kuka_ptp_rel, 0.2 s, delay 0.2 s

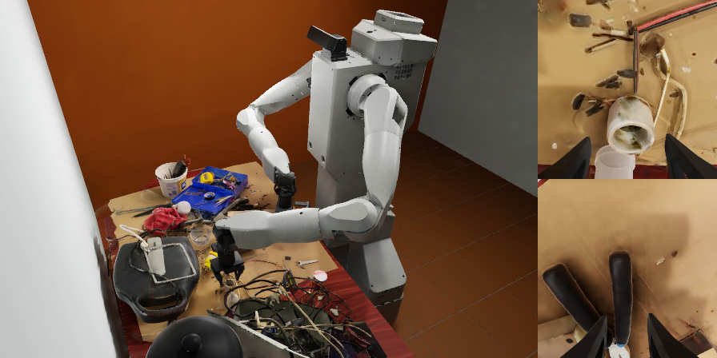R joints -52 -23 97 109 38 -30 82, 311 92 49, 1 1 -100, 48 88 1, 31. L joints 48 49 -67 -80 -20 35 75, 610 320 51, 0 7 -100, -99 -11 -1, 57. Camera 802 1265 1134, -28 -78 -56, -94 34 0

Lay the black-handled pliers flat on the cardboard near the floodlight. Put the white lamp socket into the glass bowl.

R: PTP_REL {A1 2.12, A2 -0.04, A3 -1.04, A4 -0.99, A5 1.57, A6 1.03, A7 0.05}
R: GRIP(32.0)
L: PTP_REL {A1 -0.35, A2 -0.27, A3 -0.01, A4 0.49, A5 0.01, A6 -0.17, A7 -0.54}
L: GRIP(57.7)
